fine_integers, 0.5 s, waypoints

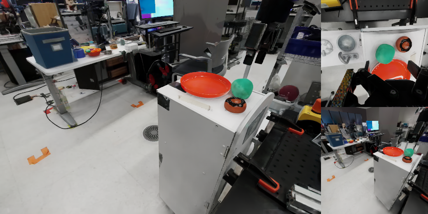R 458 -46 106, -1 19 -98, 1 98 19, 88. Camera 291 470 277, 62 -53 -57, -66 -75 -1
45837,-4645,10576,-77,-31169,-3066,8840

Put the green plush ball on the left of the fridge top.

46056,-2848,2740,214,-31227,-3312,8840
